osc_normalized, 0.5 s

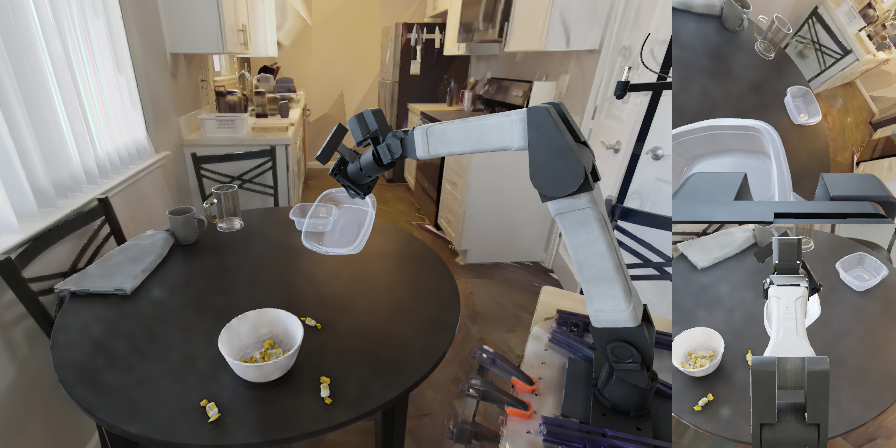R 566 -141 272, 77 -38 -51, 0 -81 59, 16. Camera 134 573 560, 52 -75 -41, -83 -56 0

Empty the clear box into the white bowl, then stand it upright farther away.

[0.005, -0.351, -0.160, 0.241, -0.085, -0.080, 0.68]
